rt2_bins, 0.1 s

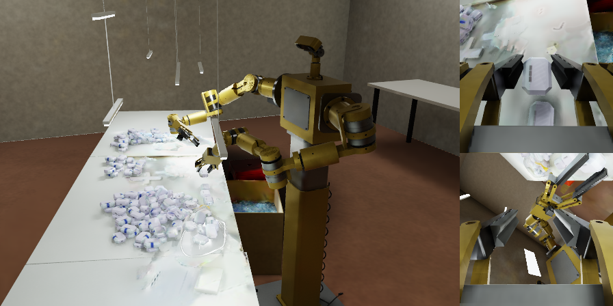R 445 -278 204, -3 100 -7, -76 -7 -64, 55. L 410 -212 70, 6 -75 -66, -97 11 -21, 42. Camera 939 1613 851, -32 -88 -34, -94 34 0

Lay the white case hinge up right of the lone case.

0 127 126 129 128 128 128 96 127 127 124 134 131 131 255
